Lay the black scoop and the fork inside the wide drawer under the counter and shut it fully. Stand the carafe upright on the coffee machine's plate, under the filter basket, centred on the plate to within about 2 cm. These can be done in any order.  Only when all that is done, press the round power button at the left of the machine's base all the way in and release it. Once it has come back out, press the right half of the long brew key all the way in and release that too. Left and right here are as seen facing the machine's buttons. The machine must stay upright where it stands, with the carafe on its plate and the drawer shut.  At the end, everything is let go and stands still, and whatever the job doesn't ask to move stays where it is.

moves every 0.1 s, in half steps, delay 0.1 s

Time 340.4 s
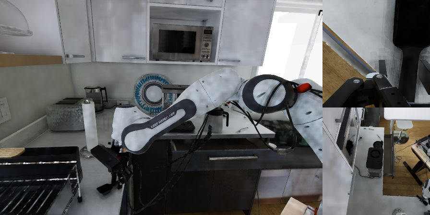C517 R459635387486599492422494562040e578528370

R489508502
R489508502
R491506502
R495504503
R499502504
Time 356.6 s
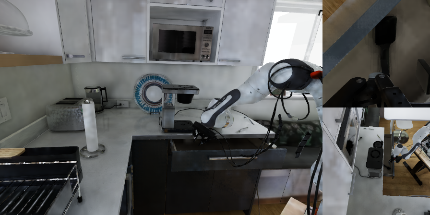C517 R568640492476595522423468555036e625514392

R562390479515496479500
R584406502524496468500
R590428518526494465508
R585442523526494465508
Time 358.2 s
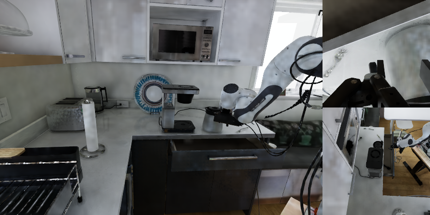C517 R613604502524576561408498539044e628498370

R553458555525490471500
R550466560522492474500
R539476562519492478500
R519488553512494484500
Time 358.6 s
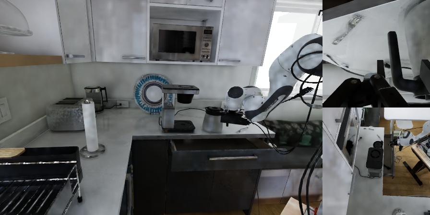C517 R624598507531565570407506536044e630497369

R504506554507494489500
R496518554504494491500
R494522556504494493500
R492524554501496494500
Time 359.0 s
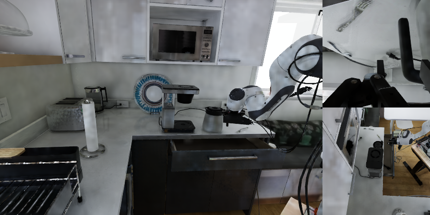C517 R629597510533560573407509535044e630498371

R491522551501496496500
R489520549501494496500
R489518547501494496500
R490518545500494498500
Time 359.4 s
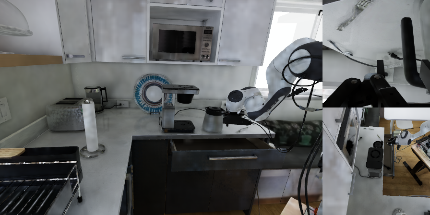C517 R630599514535559573407510536044e628500374

R490518543500494498500
R487516538500492498500
R484514533500492500500
R483512531500492500500
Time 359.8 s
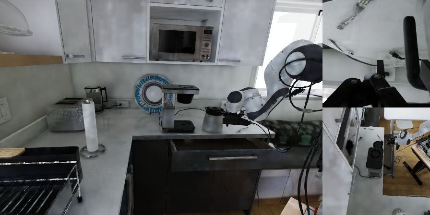C517 R631600516536559573408511537044e628501376

R481512529500492500500
R481510529500492500500
R482512527500492500500
R482512525500492500500
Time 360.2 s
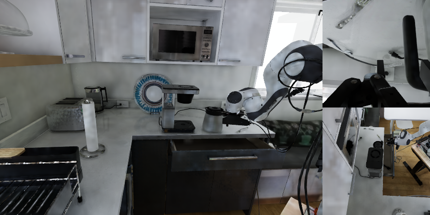C517 R631600517535558573407511536044e627502377

R488510518
R493506511
R497500503
R498496500
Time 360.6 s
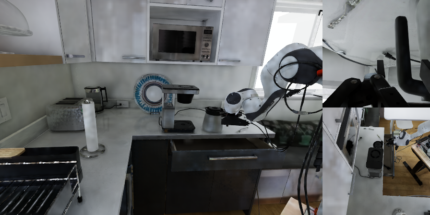C517 R629602520533558574406511533044e626503380

R499494496
R499496494
R499496494
R501496494
R501496494
R501496494
R499496494
R499498494
R501498494
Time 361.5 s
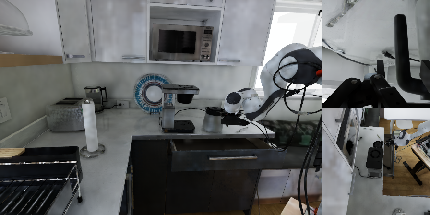C517 R629601520533558574406511533044e626504380

R502500492
R503502495
R501502494
hold
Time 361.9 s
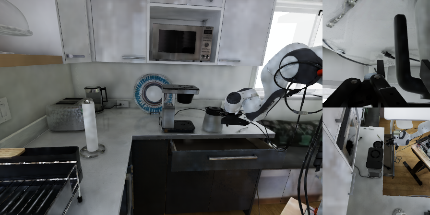C517 R629601520533558574406511533044e626503380

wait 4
R498510516
R495522530
R502532544
R508540555
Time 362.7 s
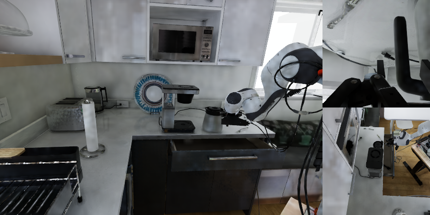C517 R629602520533559574406511533044e626503380

R507536553
R507536553
R503534552
R501532549
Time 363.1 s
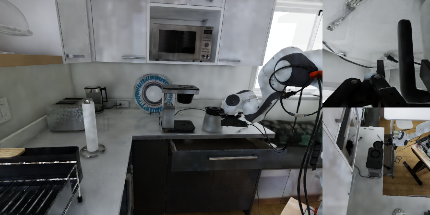C517 R631605523534558574407512534044e626506384

R500528545
R499526543500500502490
R497524540502500502490
R497524538502500502492
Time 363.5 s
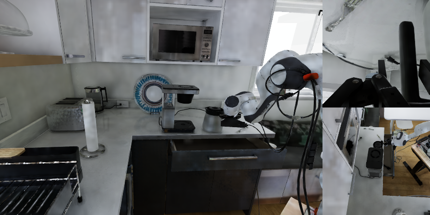C517 R632608527535558574407512534038e625509387

R502526535
R502526535499502504500
R499522531
R496518526
